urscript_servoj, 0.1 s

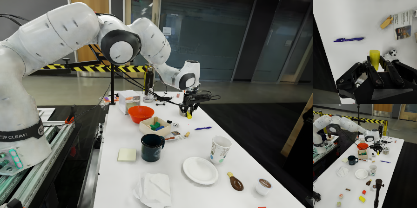R joints 5 59 23 -72 -24 139 -62, 737 303 94, 17 12 -98, -98 -8 -18, 28. Camera 355 -509 531, 18 90 -40, 98 -16 9
servoj([0.0911, 1.0280, 0.4034, -1.2647, -0.4155, 2.4344, -1.0846])
rq_move(170)

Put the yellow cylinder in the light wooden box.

servoj([0.1153, 0.8117, 0.3262, -1.5883, -0.4192, 2.5475, -0.7562])
rq_move(255)
